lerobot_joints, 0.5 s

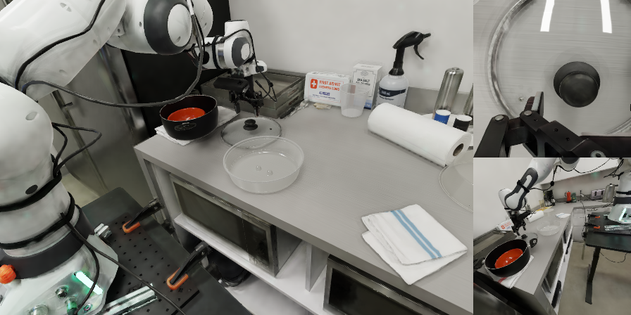R joints 17 67 6 -59 -9 126 16, 723 268 83, 1 -1 -100, -15 99 -1, 84. Camera 41 -464 578, 52 64 -57, 71 -69 -12
{"j1.pos": 16.9, "j2.pos": 67.1, "j3.pos": 5.6, "j4.pos": -59.0, "j5.pos": -9.1, "j6.pos": 126.3, "j7.pos": 16.1, "grip.pos": 100}

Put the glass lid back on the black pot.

{"j1.pos": 16.3, "j2.pos": 67.8, "j3.pos": 5.9, "j4.pos": -57.9, "j5.pos": -8.8, "j6.pos": 125.5, "j7.pos": 15.0, "grip.pos": 100}
